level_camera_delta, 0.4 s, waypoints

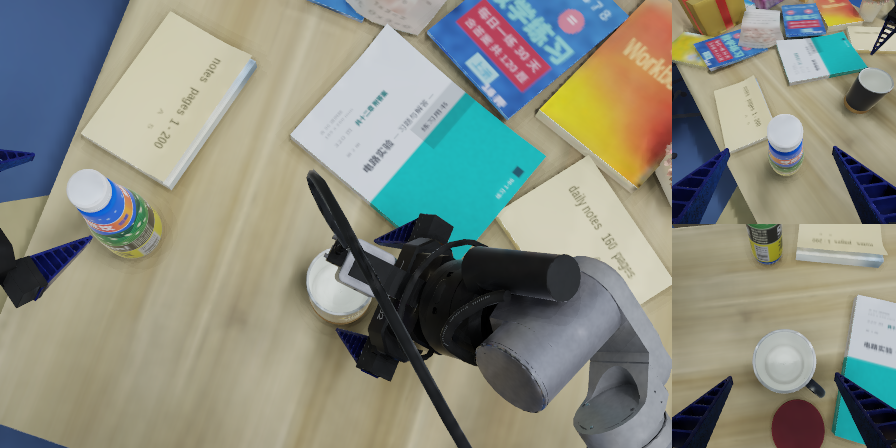R 28 876 131, -57 78 25, 40 0 92, 103. L -277 785 204, 63 61 48, 60 1 -80, 103. Camera 1010, 0 98 22, 100 0 0

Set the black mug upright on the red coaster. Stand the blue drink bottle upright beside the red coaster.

R478563511500500500500 L527588515500500500500
